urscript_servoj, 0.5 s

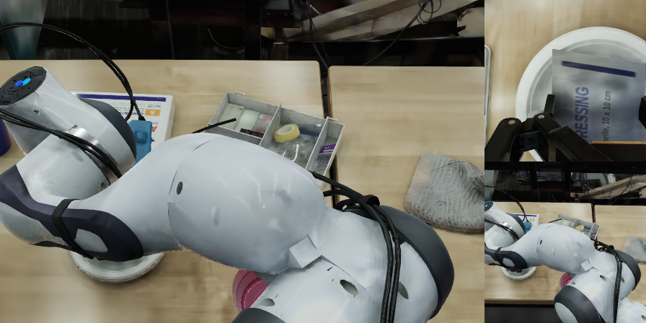R joints 9 21 13 -97 -15 110 -43, 594 179 23, -7 -20 -98, -94 33 0, 80. Camera -16 208 900, 60 -23 -77, -37 -93 -1
servoj([0.1530, 0.3681, 0.2306, -1.6951, -0.2641, 1.9169, -0.7525])
rq_move(22)

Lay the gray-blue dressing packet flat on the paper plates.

servoj([0.1525, 0.3598, 0.2314, -1.6985, -0.2598, 1.9127, -0.7538])
rq_move(0)
